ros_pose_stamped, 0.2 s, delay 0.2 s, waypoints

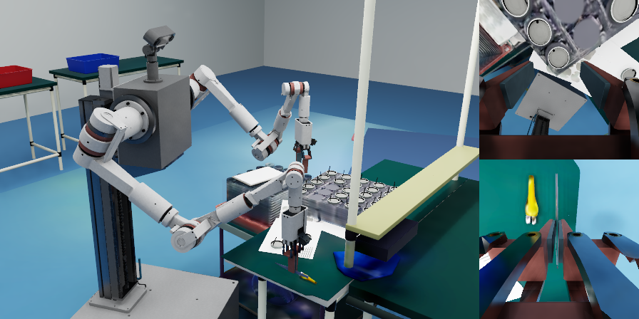R 630 -274 52, 1 0 -100, -39 -92 -1, 4. L 548 241 176, 0 0 -100, 53 -85 1, 58. Base. Camera 897 -1636 902, -29 89 -34, 95 31 0
right_pose: {position: {x: 0.6299, y: -0.2740, z: 0.0521}, orientation: {x: -0.980, y: 0.198, z: -0.003, w: 0.002}}
right_gripper: {position: 0.0044}
left_pose: {position: {x: 0.5479, y: 0.2414, z: 0.1756}, orientation: {x: 0.961, y: 0.277, z: 0.001, w: 0.003}}
left_gripper: {position: 0.0580}
base: {forward: 0.0000, left: 0.0000, turn_left: 0.000}

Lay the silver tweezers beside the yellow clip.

right_pose: {position: {x: 0.6336, y: -0.2791, z: 0.0241}, orientation: {x: -0.980, y: 0.197, z: -0.001, w: 0.002}}
right_gripper: {position: 0.0000}
left_pose: {position: {x: 0.5487, y: 0.2421, z: 0.1760}, orientation: {x: 0.961, y: 0.277, z: 0.002, w: 0.002}}
left_gripper: {position: 0.0592}
